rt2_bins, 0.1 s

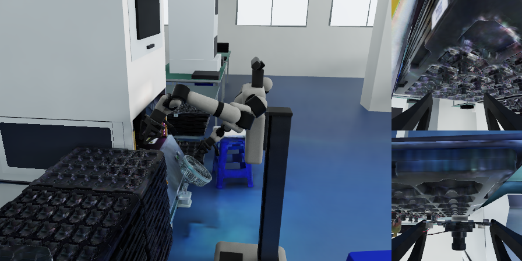R 332 -309 -141, 73 5 -68, -6 100 1, 68. L 451 525 267, 49 32 -81, -55 84 -1, 55. Camera 66 1790 782, 13 -93 -34, -99 -13 0

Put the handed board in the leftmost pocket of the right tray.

0 129 128 128 127 127 127 107 129 129 129 128 128 128 98
